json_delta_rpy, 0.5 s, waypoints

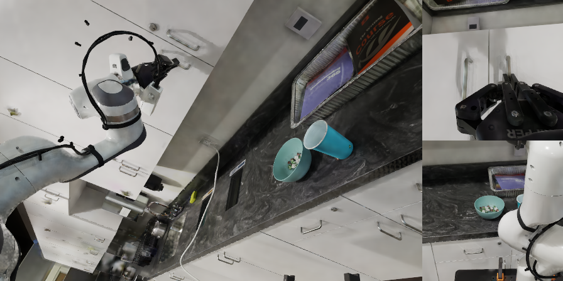R 724 64 578, 86 -6 -50, 7 100 0, 9. Camera 73 -539 541, 57 80 -21, 24 -40 -88

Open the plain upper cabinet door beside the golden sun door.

{"arm": {"position": {"x": -91.2, "y": 10.9, "z": -0.1}, "rotation": {"roll": -0.2, "pitch": -0.2, "yaw": -4.2}, "grip": 0.00}}
